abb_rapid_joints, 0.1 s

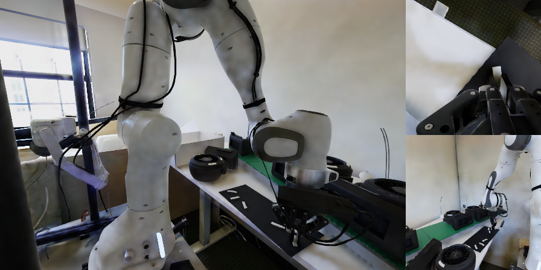R joints 9 5 -40 -154 11 159 -76, 343 -226 17, 0 0 -100, -59 81 -1, 11. Camera -75 -438 381, 48 85 -20, 87 -49 1
MoveAbsJ [8.8,5.3,-40.1,-154.4,10.6,158.9,-75.7], vmax, fine, tool0;
g_MoveTo 11.0;

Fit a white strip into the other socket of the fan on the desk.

MoveAbsJ [8.7,5.2,-40.0,-154.3,10.7,158.2,-75.8], vmax, fine, tool0;
g_MoveTo 0.3;
